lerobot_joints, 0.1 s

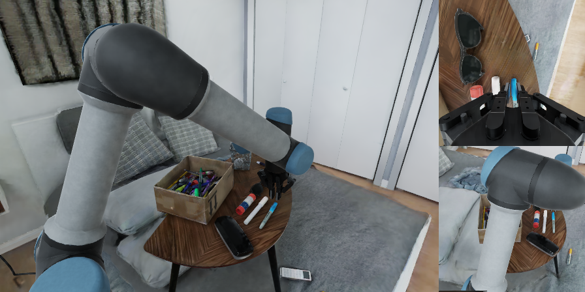R joints -200 -63 101 -129 -90 -21, 610 -85 51, 0 0 -100, 1 -100 0, 13. Camera -48 -365 599, 71 55 -45, 59 -81 -6
{"j1.pos": -200.4, "j2.pos": -62.5, "j3.pos": 101.2, "j4.pos": -128.6, "j5.pos": -90.2, "j6.pos": -20.7, "grip.pos": 15}

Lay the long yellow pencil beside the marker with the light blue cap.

{"j1.pos": -199.5, "j2.pos": -63.8, "j3.pos": 100.7, "j4.pos": -126.9, "j5.pos": -89.4, "j6.pos": -20.0, "grip.pos": 16}
